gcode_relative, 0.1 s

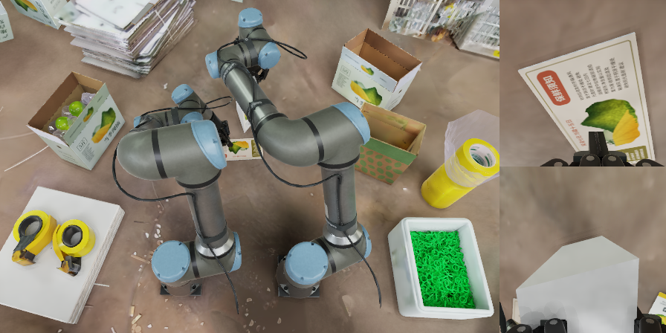R 677 -26 208, 0 0 -100, 21 -98 0, 48. L 508 56 49, -12 -48 -87, 97 -26 0, 1. Camera -231 -43 1269, 46 1 -89, 1 -100 -1

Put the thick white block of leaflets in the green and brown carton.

T1 G91 G1 X0.2 Y-0.1 Z0.9 A0.0 B0.0 C0.0 S8.6
T2 G91 G1 X0.0 Y0.0 Z0.0 A0.0 B0.0 C0.0 S0.2
